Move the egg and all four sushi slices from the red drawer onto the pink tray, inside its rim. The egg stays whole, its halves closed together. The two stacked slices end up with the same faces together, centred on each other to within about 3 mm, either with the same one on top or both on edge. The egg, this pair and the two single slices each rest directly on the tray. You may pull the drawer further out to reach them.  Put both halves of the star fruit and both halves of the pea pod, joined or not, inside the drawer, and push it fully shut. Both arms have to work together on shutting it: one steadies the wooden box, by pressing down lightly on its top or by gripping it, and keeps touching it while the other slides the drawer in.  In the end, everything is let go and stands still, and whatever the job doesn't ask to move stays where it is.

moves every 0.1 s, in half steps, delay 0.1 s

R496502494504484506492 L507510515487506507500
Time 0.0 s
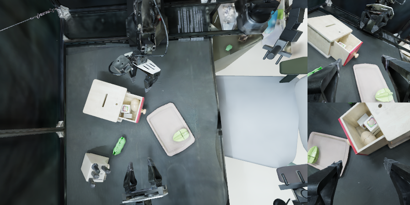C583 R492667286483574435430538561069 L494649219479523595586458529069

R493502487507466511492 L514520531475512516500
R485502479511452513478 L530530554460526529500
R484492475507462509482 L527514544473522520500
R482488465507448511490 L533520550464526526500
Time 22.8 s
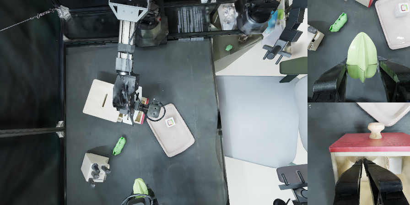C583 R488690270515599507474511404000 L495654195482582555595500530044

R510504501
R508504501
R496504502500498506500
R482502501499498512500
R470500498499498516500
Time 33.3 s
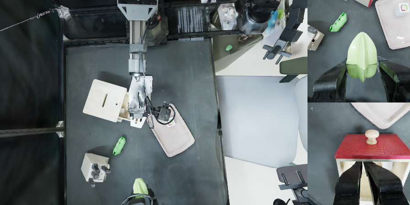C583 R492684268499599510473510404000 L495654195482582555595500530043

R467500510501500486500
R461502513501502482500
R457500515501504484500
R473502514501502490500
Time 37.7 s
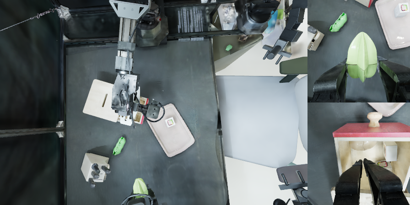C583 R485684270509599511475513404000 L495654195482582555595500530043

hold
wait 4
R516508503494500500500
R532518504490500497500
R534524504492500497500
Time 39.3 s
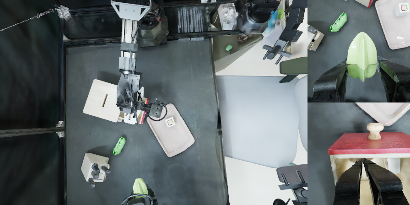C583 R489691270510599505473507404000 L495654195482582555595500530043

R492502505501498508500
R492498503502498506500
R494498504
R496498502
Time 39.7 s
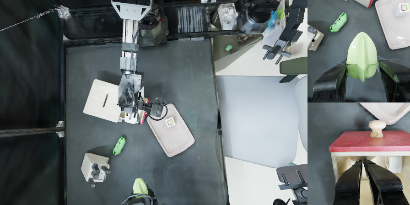C583 R488691271508600505474507404000 L495654195482582555595500530043

hold
R496498502
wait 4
R500476498500502504500
R500454498499502508500
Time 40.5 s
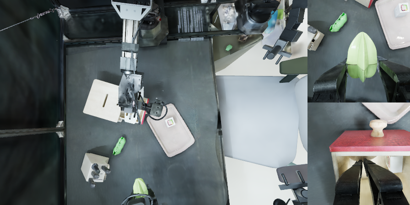C583 R488691271507600506474508404000 L495654195482582555595500530043

R509428491504522504514
R516408477506540500506
R523424480506570500527
R533448486506594500523
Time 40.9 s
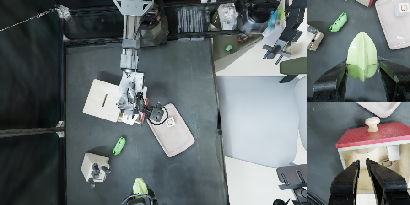C583 R489681271506599511455513412012 L495654195482582555595500530043

R541466489504606502540
R543470489504608502531
R543472491504606502525
R541470489502606502511
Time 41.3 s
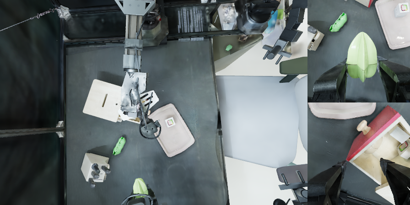C583 R495677271510599513409514462059 L495654195482582555595500530043

R537492484502594502505
R531512480502582502500
R521536483500550502500
R515554489500526500500
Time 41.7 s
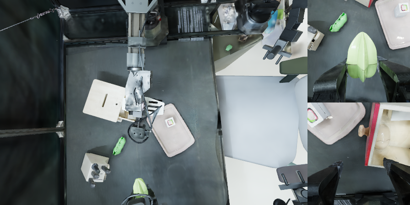C583 R501676269513599509402511519066 L495654195482582555595500530043

R508560497502510500500
R504554498
R504536498
R502520498
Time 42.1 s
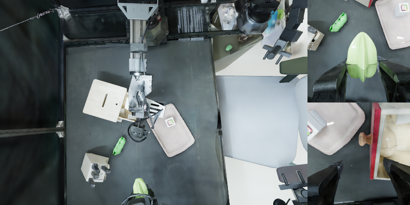C583 R502684268513599508404510527066 L495654195482582555595500530043

R502510498
R502506498
R502508498
R502508498
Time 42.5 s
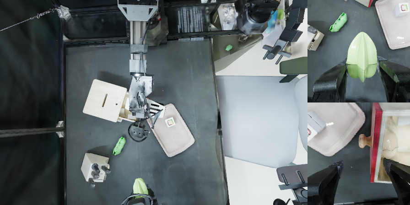C583 R502685268513599508404510527066 L495654195482582555595500530043

R502506500
hold
hold
hold
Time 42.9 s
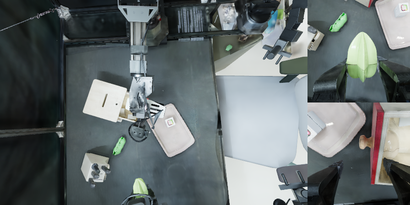C583 R502686268513599508404510527066 L495654195482582555595500530043

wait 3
R502504498
R508508497
R510512497
R510510497
R506512498
R502514498
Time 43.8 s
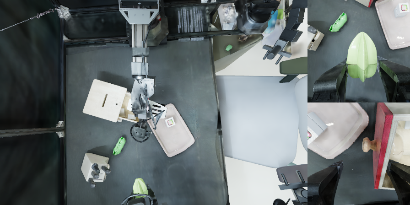C583 R504688268513599508404510526066 L495654195482582555595500530043

R500516498
R500514498
R500516500
R500514500
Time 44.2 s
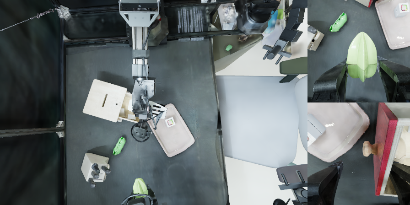C583 R504691268513599508404510527066 L495654195482582555595500530043

R498516502498498500500
R498516502498494500500
R496514502500494500500
R492508505498484500500
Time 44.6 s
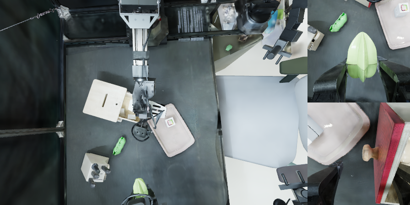C583 R504694268513599508404510525066 L495654195482582555595500530043

R487504509496474500500
R485500509496472498500
R488494505496484500500
R490492501
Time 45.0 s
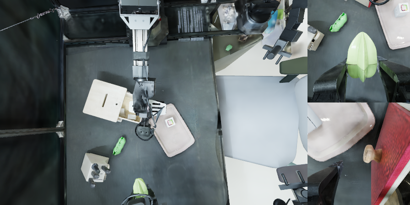C583 R504696270513599509401512510066 L495654195482582555595500530043

R490490497
R490488495
R490488495
R490488495
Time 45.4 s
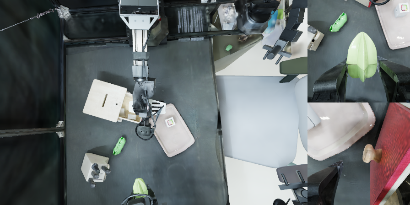C583 R503696270513599509401512509066 L495654195482582555595500530043

R494490498
R498494498
hold
hold
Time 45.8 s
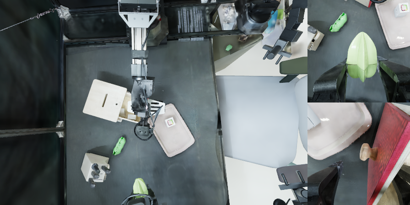C583 R502695270512599508401512509066 L495654195482582555595500530043

hold
R500478498500504500500
R500460496502510500500
R499428492500508500500
R499408488
R475406488500504502479
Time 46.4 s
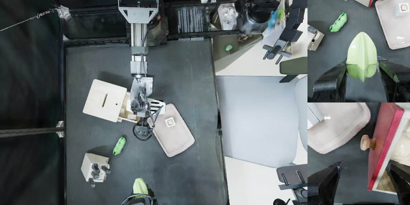C583 R502687270513599509401512512066 L495654195482582555595500530043

R455414489502502506479
R426454491503502508469
R410486494505502510479
R422508495505502510489
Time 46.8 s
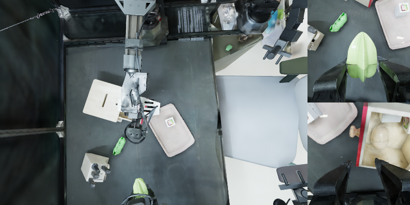C583 R494675269509599511401508513033 L495654195482582555595500530043

R442520498506502506500
R472518496
R488514495
R496510494
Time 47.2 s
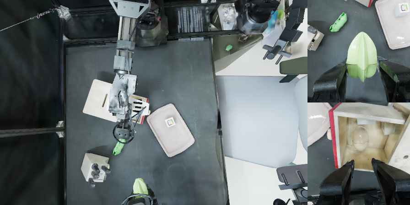C583 R485676270506599513401504514027 L495654195482582555595500530043

R498510494
R500510496
R498506494
R500504496
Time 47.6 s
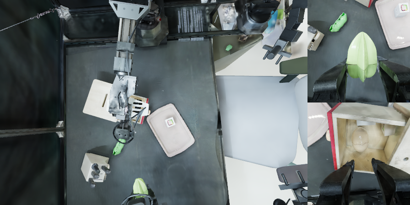C583 R485677270506599513401504514027 L495654195482582555595500530043

hold
hold
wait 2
R504524504498490502500
R509546509496482502500
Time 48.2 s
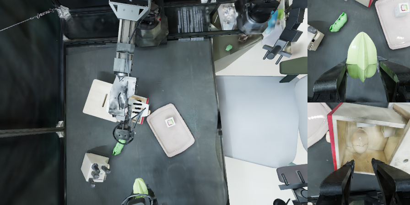C583 R485678269506599513401504513027 L495654195482582555595500530043

R509566515498486500500
R511572517500492500500
R511560513
R511548511
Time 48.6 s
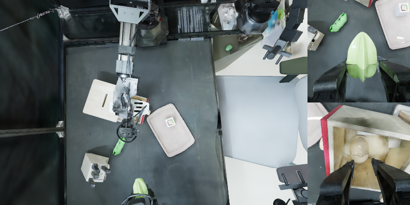C583 R485687269505599510400504507027 L495654195482582555595500530043

R509528509
R507516511
R509508511504498498488
R509510513504498498488
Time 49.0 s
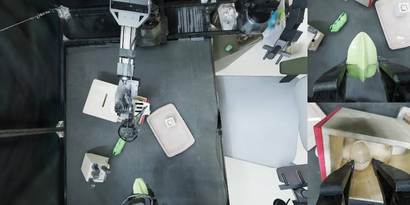C583 R485691269504599510400504507025 L495654195482582555595500530043

R509508511504498498493
R507508511
R505508510
R503506508
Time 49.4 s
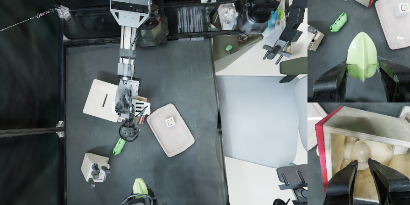C583 R486691270505599510400504506016 L495654195482582555595500530043

R502504506504518502500
R500502502504536504500
R500502502506566506500
R498502502505588508500
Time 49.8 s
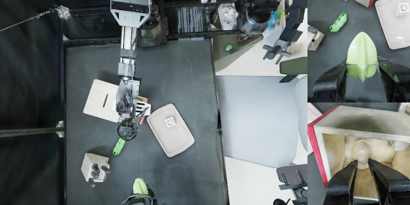C583 R486691270505599511402502522016 L495654195482582555595500530043

R498502500505602508500
R498502502505606510500
R496502502505610510500
R494500500505610510500
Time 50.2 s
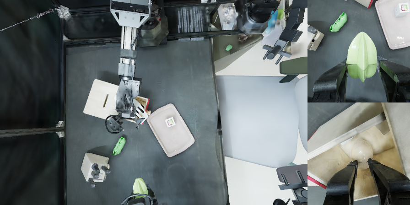C583 R487692270505599512435494575016 L495654195482582555595500530043

R494500502505608510500
R492498501505606510500
R488498503503592508500
R488496503503578508500
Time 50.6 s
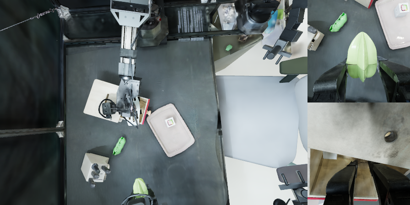C583 R488692270506599512497488599016 L495654195482582555595500530043

R488498503502556506500
R488498503502540504500
R488498503502522502500
R488496503500512502500
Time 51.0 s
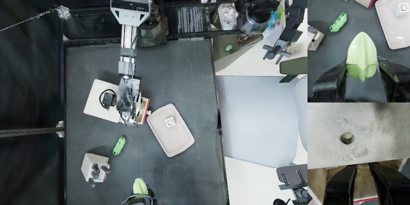C583 R488692270506599511528488595016 L495654195482582555595500530043

R486482499505502508513
R484466495513498515513
R487466491522492528520
R495472484528486534514
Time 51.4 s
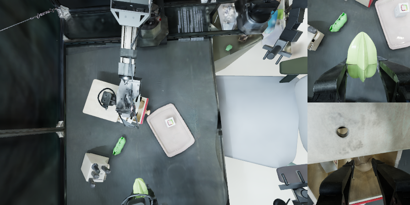C583 R486690271501598518531483594030 L495654195482582555595500530043

R499482482518488525507
R499486486507494513500
R493488489
R491488491
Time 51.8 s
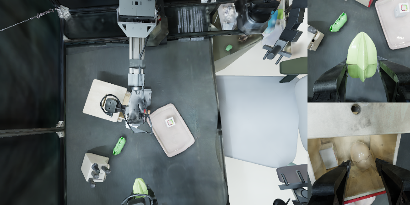C583 R487688270488595529526475593040 L495654195482582555595500530043

R493490489
R493490489
R492492493
R496494496
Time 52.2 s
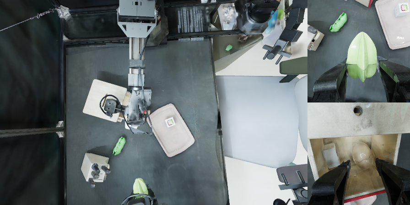C583 R486687269487595528527476593040 L495654195482582555595500530043

R494496498
R498498498
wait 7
R506516504500500476500
R510532507499498452500
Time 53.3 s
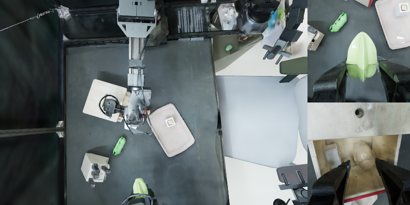C583 R486687269488596527526477594040 L495654195482582555595500530043

R505538510501500460500
R505542516504502476500
R511544517505500490500
R517540515502498494500
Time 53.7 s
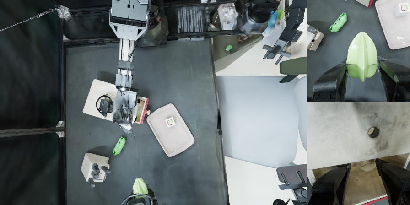C583 R486692269507596526523473594040 L495654195482582555595500530043

R513530513
R509520511
R507512509
R507512509
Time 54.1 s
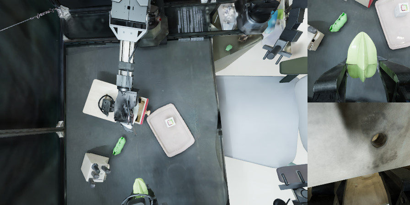C583 R487695270508596526523473594040 L495654195482582555595500530043

R507510509504496498493
R509510509504496498493
R508508507502498498494
R506508506502498498495
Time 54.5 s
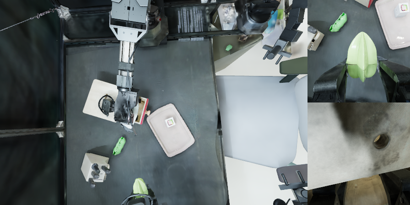C583 R487695270508596526522473594038 L495654195482582555595500530043

R504506506502498500495
R504506506502498500505
R504504504
R504504504
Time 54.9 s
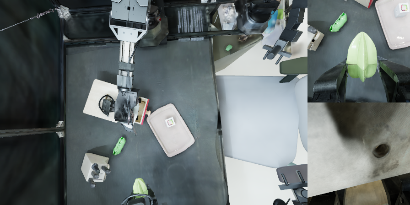C583 R487696271509596526521473594038 L495654195482582555595500530043

hold
hold
hold
hold
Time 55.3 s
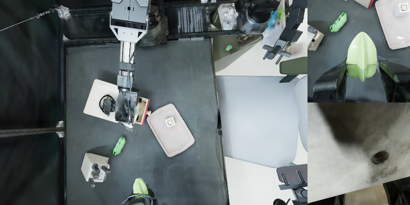C583 R487696271509596527521472594038 L495654195482582555595500530043

R500494498
R500486496
R498482496
R499478490
R499482488
R497486488
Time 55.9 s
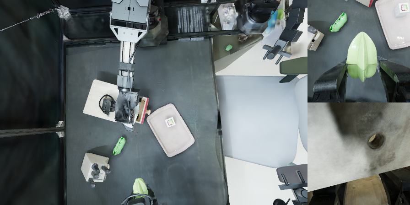C583 R487695272509595529521470593038 L495654195482582555595500530043

R497486488
R497486486
R499488488
R499490492
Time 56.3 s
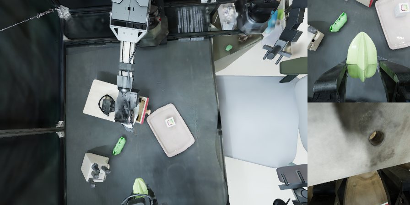C583 R487694271509595529521470593038 L495654195482582555595500530043

R498494496
R500494496
R498494496
R498496498
R500496498
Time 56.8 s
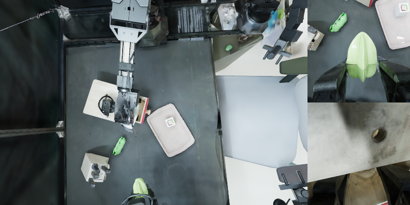C583 R487694271508596528521471593038 L495654195482582555595500530043

R500496498
R500496498
R500496498
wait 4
R498476494500500500490
R497450486
R497416482
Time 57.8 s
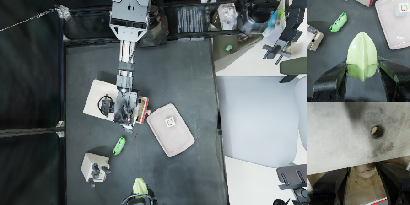C583 R487691270508596527521471594038 L495654195482582555595500530043

R497396482
R507396478502486500490
R516404473502470500490
R537450462502434500490
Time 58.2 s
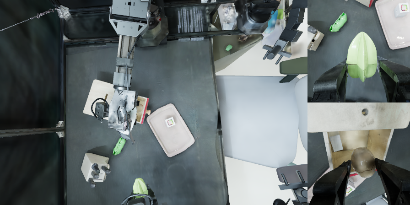C583 R487674265508596527516472595038 L495654195482582555595500530043

R551496455504408500490
R559530450508394501490
R560538448508390503490
R560538448506390502490
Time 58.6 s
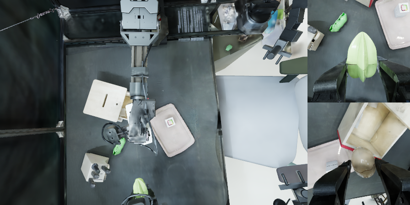C583 R496670256493596527461473588038 L495654195482582555595500530043

R558536446504392502490
R558538444504392502490
R556536444504392502490
R556536442502392502490
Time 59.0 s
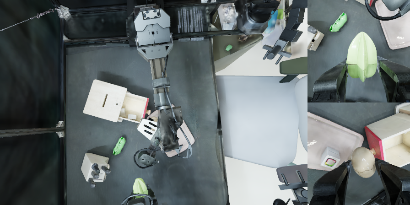C583 R507674247478596518412473540038 L495654195482582555595500530043

R556536442502392502490
R556538444500394502490
R556540446500396502490
R541560459500424502490
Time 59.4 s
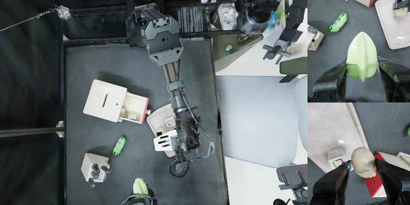C583 R517678237473596500407474474038 L495654195482582555595500530043

R528580472502454502490
R507590488504480502490
R498588500506492502490
R494578506506498502490
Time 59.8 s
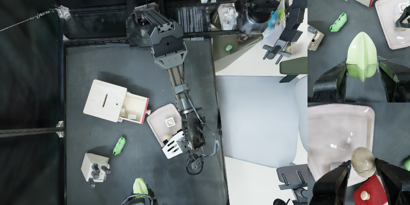C583 R523688231475596491418474449038 L495654195482582555595500530043

R493566508
R493546508
R493534508
R493526508504502502514
